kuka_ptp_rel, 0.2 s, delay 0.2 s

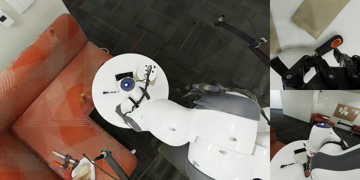R joints 37 47 -19 -116 39 158 -31, 538 135 92, -1 -1 -100, -29 96 -1, 39. Camera 414 239 998, 15 -18 -97, -77 -64 0

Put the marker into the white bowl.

PTP_REL {A1 -1.03, A2 2.60, A3 0.07, A4 5.95, A5 -2.92, A6 -2.88, A7 -1.30}
GRIP(39.6)
